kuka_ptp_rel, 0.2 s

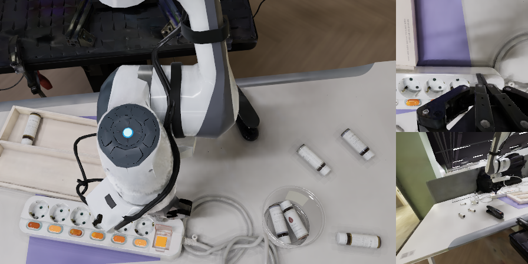R joints 14 35 -9 -122 17 156 7, 561 28 61, 0 2 -100, 29 96 1, 0. Camera 763 73 788, -45 6 -89, 14 99 0

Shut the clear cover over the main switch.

PTP_REL {A1 -0.34, A2 1.69, A3 -0.07, A4 3.36, A5 -0.24, A6 -1.70, A7 0.16}
GRIP(0.2)
